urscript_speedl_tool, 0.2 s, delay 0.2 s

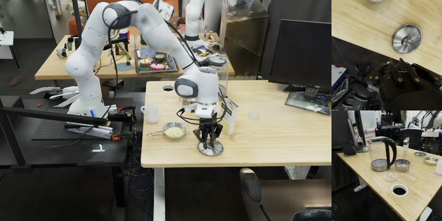R 186 825 917, 7 98 -18, 92 1 40, 30. Camera 899, 0 57 82, 100 0 0

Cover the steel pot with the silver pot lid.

speedl(in_tool([0.096, 0.083, 0.031, 0.00, 0.00, 0.00]), a=5)
rq_move(169)
